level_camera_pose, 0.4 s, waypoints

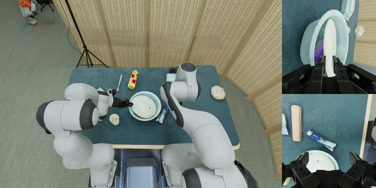R 206 890 467, -1 100 -1, 1 -1 -100, 85. L -100 1058 524, 83 55 11, 55 -83 7, 15. Camera 1188, -2 86 50, 100 2 0
R551723367499600499501499400085 L475764381583555511555417507015

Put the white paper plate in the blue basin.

L475764380582555512555417507015
